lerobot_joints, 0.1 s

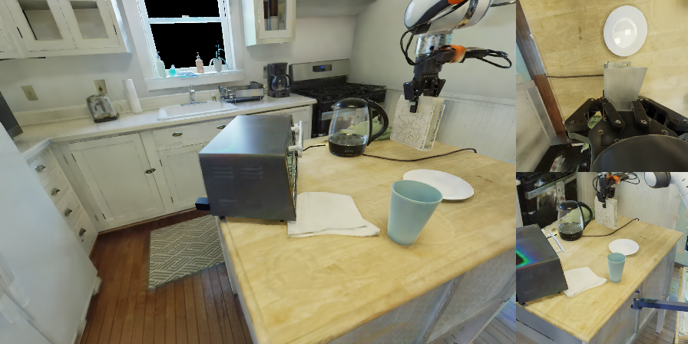R joints -28 39 -15 -70 9 104 -15, 563 -447 196, -7 4 -100, 47 88 0, 41. Camera 302 469 400, 71 -53 -47, -63 -78 -7
{"j1.pos": -28.1, "j2.pos": 39.3, "j3.pos": -14.9, "j4.pos": -70.0, "j5.pos": 8.6, "j6.pos": 103.9, "j7.pos": -14.6, "grip.pos": 47}

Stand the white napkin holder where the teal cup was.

{"j1.pos": -24.9, "j2.pos": 27.1, "j3.pos": -15.1, "j4.pos": -86.4, "j5.pos": 6.0, "j6.pos": 109.6, "j7.pos": -16.8, "grip.pos": 2}
